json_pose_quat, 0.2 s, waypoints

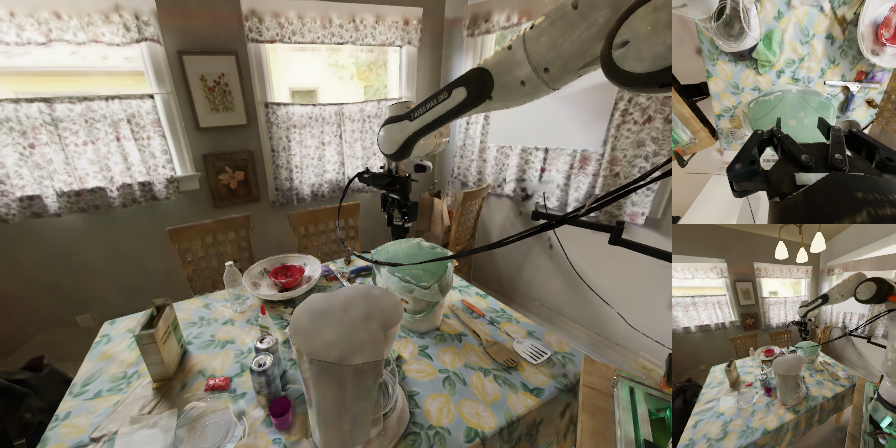R 611 -206 340, 0 0 -100, 93 -36 0, 67. Camera 226 477 663, 64 -68 -36, -75 -66 -7
{"arm": {"position": [0.611, -0.206, 0.340], "rotation": [0.000, 0.825, 0.565, -0.001], "gripper": 0.067}}

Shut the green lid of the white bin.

{"done": true}
